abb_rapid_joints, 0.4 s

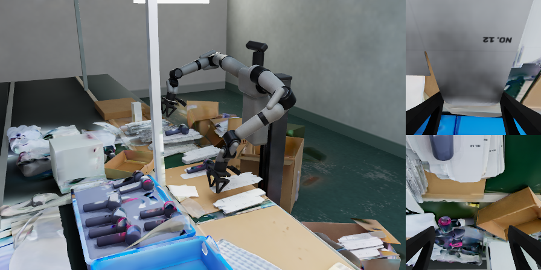R joints -32 89 -30 -119 -79 -55 -19, 410 -347 244, 34 3 -94, -11 99 0, 77. L joints -31 79 -54 -104 -80 -34 -25, 371 354 82, 25 2 -97, -14 99 -2, 60. Camera 928 1691 869, -33 -88 -34, -94 35 0
T_ROB_R: MoveAbsJ [-31.8,88.8,-29.5,-118.7,-79.4,-55.2,-18.6], vmax, fine, tool0;
T_ROB_R: g_MoveTo 76.9;
T_ROB_L: MoveAbsJ [-31.5,78.7,-54.3,-104.4,-80.3,-34.5,-25.1], vmax, fine, tool0;
T_ROB_L: g_MoveTo 59.6;

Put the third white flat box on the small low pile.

T_ROB_R: g_MoveTo 77.6;
T_ROB_L: MoveAbsJ [-22.6,78.3,-44.3,-95.4,-90.4,-36.8,-13.7], vmax, fine, tool0;
T_ROB_L: g_MoveTo 56.7;
